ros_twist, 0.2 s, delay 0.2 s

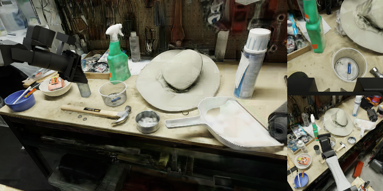R 482 -214 122, 68 -44 -58, -52 -85 2, 21. Camera -35 -620 468, 77 25 -58, 26 -96 -8

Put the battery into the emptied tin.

twist: {linear: {x: -0.009, y: -0.057, z: -0.005}, angular: {x: 0.03, y: 0.08, z: -0.11}}
gripper: {position: 0.021}
